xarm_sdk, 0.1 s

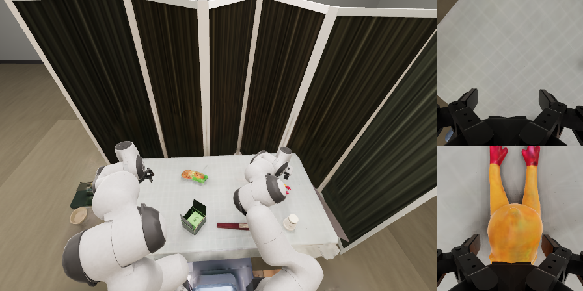R 643 -368 30, 1 0 -100, -88 48 -1, 84. L 436 438 241, 0 0 -100, 77 -64 0, 85. Camera -107 33 1150, 70 0 -72, 2 -100 3
right.set_servo_cartesian([642.8, -368.3, 30.4, -179.5, 0.3, -118.4])
right.set_gripper_position(839)
left.set_servo_cartesian([436.3, 437.7, 241.5, 180.0, 0.1, 50.1])
left.set_gripper_position(847)

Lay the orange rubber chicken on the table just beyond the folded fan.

right.set_servo_cartesian([639.9, -366.3, 30.2, -179.9, 0.1, -118.4])
right.set_gripper_position(840)
left.set_servo_cartesian([436.3, 437.8, 241.5, 180.0, 0.1, 50.2])
left.set_gripper_position(845)
